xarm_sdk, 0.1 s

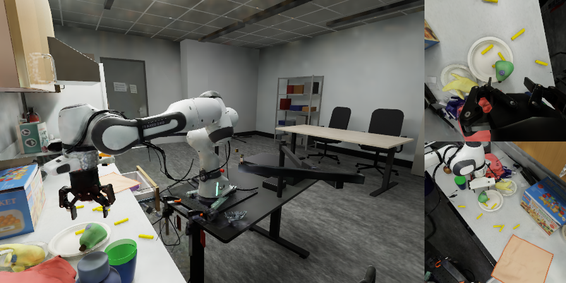R 658 150 240, -1 -2 -100, -79 61 0, 88. Camera 811 850 612, -68 -70 -21, -71 70 0
arm.set_servo_cartesian([658.4, 150.4, 239.6, -179.9, -1.2, -127.6])
arm.set_gripper_position(847)

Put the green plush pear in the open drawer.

arm.set_servo_cartesian([652.2, 145.1, 200.3, -180.3, -0.2, -123.5])
arm.set_gripper_position(848)
